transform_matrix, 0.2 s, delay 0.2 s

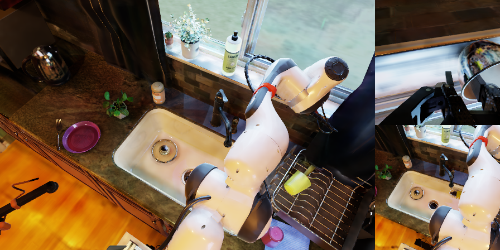R 863 -29 323, 48 24 -85, -3 97 25, 30. Camera 78 -28 1074, 46 29 -84, 54 -84 0
matrix: -0.879 -0.033 0.475 0.863 0.092 0.967 0.238 -0.029 -0.467 0.253 -0.847 0.323; gripper: 0.030

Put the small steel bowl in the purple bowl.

matrix: -0.872 -0.037 0.488 0.868 0.088 0.969 0.231 -0.026 -0.482 0.244 -0.842 0.321
